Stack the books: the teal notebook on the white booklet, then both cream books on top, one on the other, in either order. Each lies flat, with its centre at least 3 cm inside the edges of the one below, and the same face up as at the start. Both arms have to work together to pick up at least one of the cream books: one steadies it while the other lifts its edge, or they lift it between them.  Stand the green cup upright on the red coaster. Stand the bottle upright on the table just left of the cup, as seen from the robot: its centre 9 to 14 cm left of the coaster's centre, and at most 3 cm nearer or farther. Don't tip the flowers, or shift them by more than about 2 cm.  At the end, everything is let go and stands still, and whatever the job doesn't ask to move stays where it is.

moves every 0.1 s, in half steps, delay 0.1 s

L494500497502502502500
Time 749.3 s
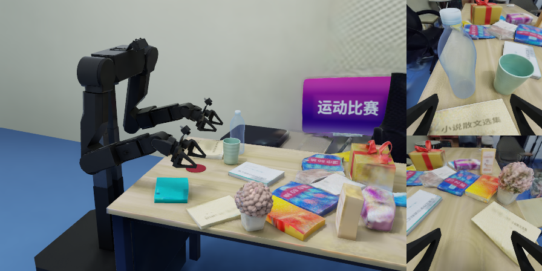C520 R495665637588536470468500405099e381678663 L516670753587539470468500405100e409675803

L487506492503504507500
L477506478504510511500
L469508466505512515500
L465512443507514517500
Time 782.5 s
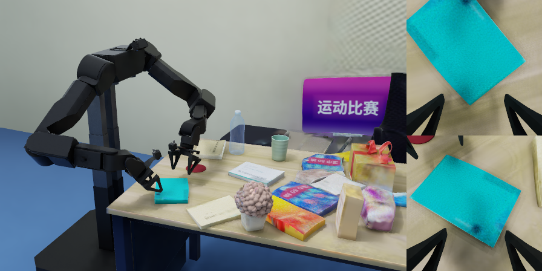C520 R452690634554577533553499415084e351639616 L474689667477592468421501561086e500633757

R499532471497494504510 L514536502502512498510
R499542473 L512546502504506499500
R496536479 L507538507
R498530489 L503534505
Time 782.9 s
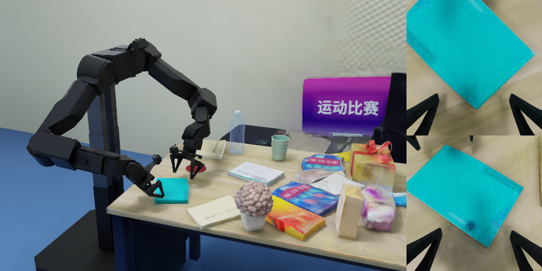C520 R452695631552578536557499418096e354639614 L476694666475592470426501567098e500632753

R501530492 L499532504
R501528492 L493534507
R499524492 L492532509
R501520492498500502493 L493526505502500500492
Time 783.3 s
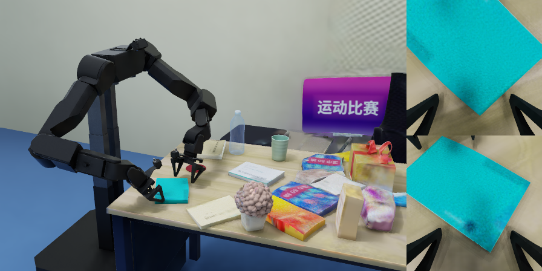C520 R453699631552577536557499418096e355641615 L476698666475592470426502567098e500633752

R505520495500500502493 L492524501502500500492
R509516497500502502495 L488522500
R507514495 L488518500
R505512497 L490516500
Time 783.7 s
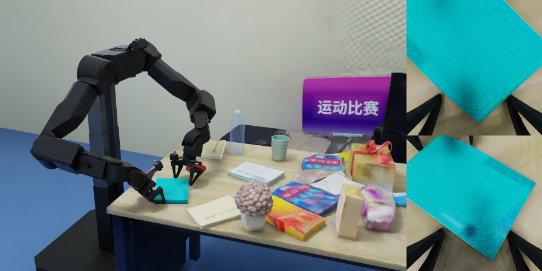C520 R454701632552577536558499419089e357642616 L476700665475592470426502567089e499633751

R503508492 L494514501
R499508492 L493512503
R499508494 L493512503
R499508494 L493512505
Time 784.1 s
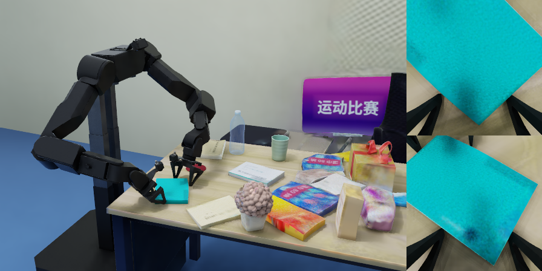C520 R454701632552578536558499418089e357643616 L475700664475592471426502567090e498634750

R499508494 L493512505
R499506494 L495508505
R499502496 L500504502
R499502494
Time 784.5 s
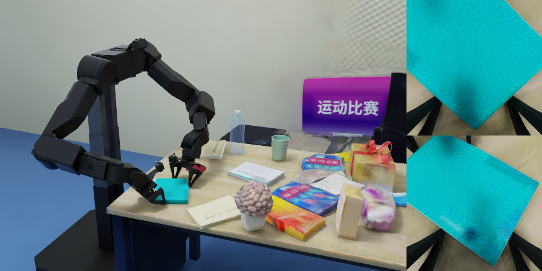C520 R454702632552578536558499418089e357643616 L474702665475592471426501567090e498634750

R499502496
R499502496
R499502496
R499502496
R499502496
R499502496
R499502496
R499502496
R499502496500500500495 L502500502500500500495
R499502496500500500495 L502500500500500500495
R499502496500502502495 L502500500500500500495
R499502496498502502495 L504500501500498498495
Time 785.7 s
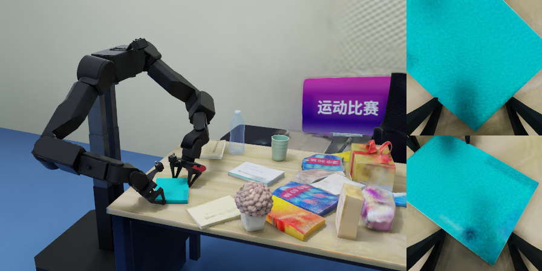C520 R454702632552577536558500419086e357643616 L474702665474592471427501568085e498634750

R499502496498502502495 L504500501500498498495
R499502496500500500495 L504500499500498500495
R498502498500500500495 L507500497500498500495
R499502496498500502495 L506500499500498500495
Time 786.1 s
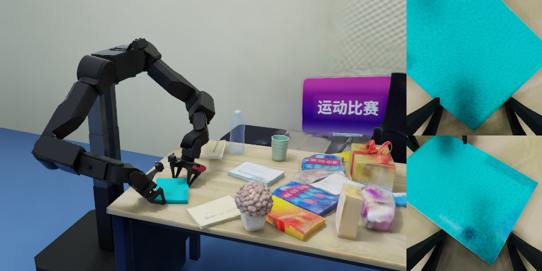C520 R454702632552577536558500418083e357643616 L474702665474592472427501568081e498634750

R498502498498500502495 L504500499500498500495
R498502498498500502495 L504502499500496500507
R498502498498500502495 L504500499
R500500500498500502507 L505500495
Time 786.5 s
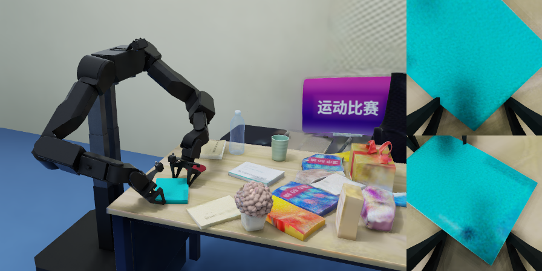C520 R454702632552577536558500418082e357643616 L474702665474592472427501568081e498634750

R502500502 L503498492
R503496505 L502494490498498500500
R505492509 L500490486
R505484509500502500500 L498482486
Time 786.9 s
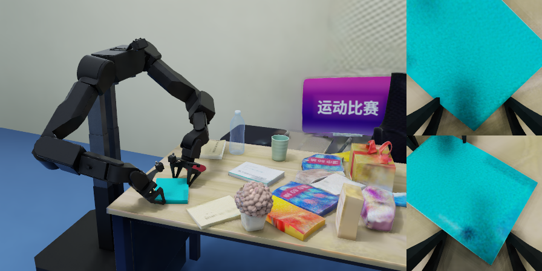C520 R454702631551578535558499418082e357643616 L474702665474593472427501568081e498634750

R505476509 L498474486
R504462511 L496462487
R506448513503496494507 L496450489498502502507
R506436513501494492500 L494442489
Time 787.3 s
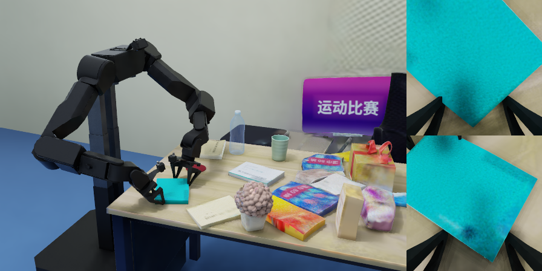C520 R454701631550580533555501417079e357643616 L474700665476593474426499567078e498633750

R506430511501496492500 L496436487494502501500
R508438514501496492500 L496444489491502503507
R509448518501494492507 L495454491491502503500
R508460522501492492500 L497468495493500503500
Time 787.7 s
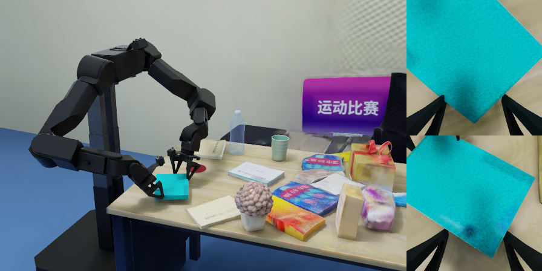C520 R454694630549581532555500416077e356639614 L474693664477594475427500568075e500631749

R508466522503492492500 L497476495493500503500
R508470522503494492500 L497478495493500505500
R508472522503494492500 L497478495493500505500
R508472524503494492500 L497478495493500503500
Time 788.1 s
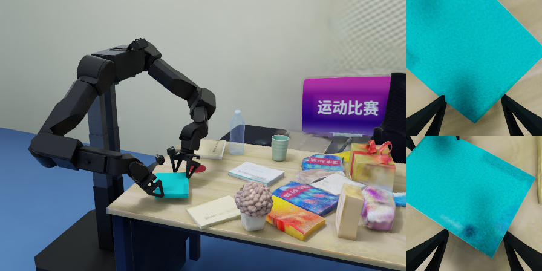C520 R454694630549581532555500416077e356639613 L474693665477594475427500568075e500630750

R508472522503494492500 L497478493493500503500
R507476519503494492500 L495482493
R503484517503496494500 L493488491
R503486517503496494500 L493488493
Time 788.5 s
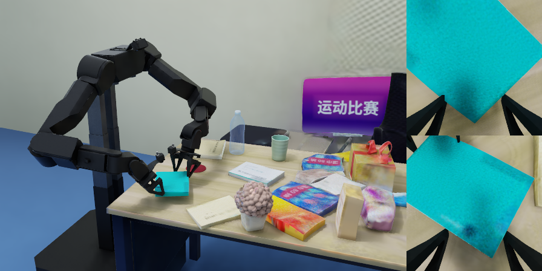C520 R454691630550580533555499417077e356638613 L475691665476593473427501568075e501630751

R503488517503496496500 L493490493
R503490517 L493490493
R503490517 L493490493
R503490517 L493490493
R503490515 L493490493
R503490515 L493490493
R503490515 L493490493
R503490515 L493490493
R503492515 L493490493
R503492515 L493492493
R509492518 L499492494
R517492519 L507492497
R532492526503498496500 L524490500
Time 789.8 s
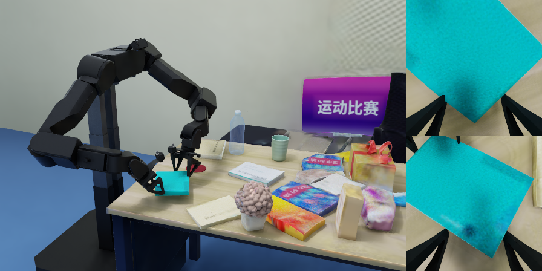C520 R455691630550580532555499417077e357639613 L475691665476593473427501568075e501629751

R545492530 L540490505498502502500
R564492540505500495500 L559492510
R576492542505502495500 L571492512500500500507
R580492542507502495500 L576492515
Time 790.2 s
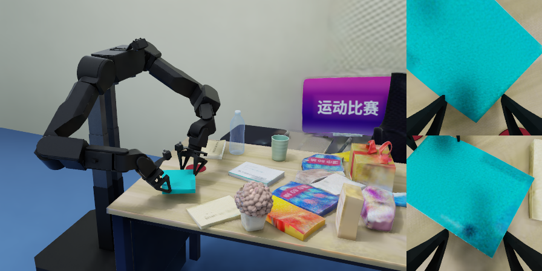C520 R464689633551580531555497416076e364643613 L485690668475593473428501570074e503625753

R580492542507500497500 L575490515
R555496534507500497500 L547492508
R557496534507498497500 L549490509
R562498537506498501500 L553486511
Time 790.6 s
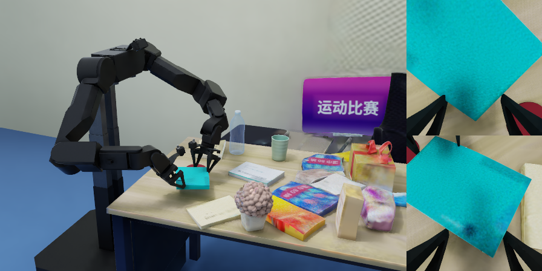C520 R475688637552580530554497416076e374648615 L496689672474593473428500570073e506621755

R559496537506498499500 L551484509
R560492539507498497500 L553482509
R560498539506496501500 L551484511
R554500538506496499500 L545488510
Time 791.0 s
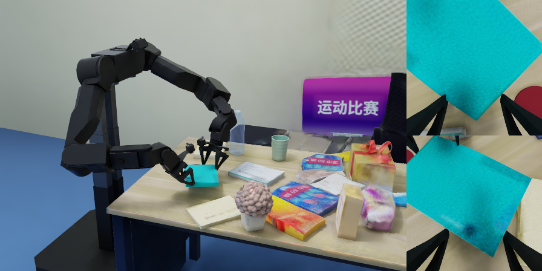C520 R485686640551580531555497416076e384651616 L506688676474593474429500570072e508617756

R560494539507496497500 L551480511498494500507
R562498541504496501500 L550484515
R556500540504496501500 L545484512
R559496543506494499500 L548480515498492500500
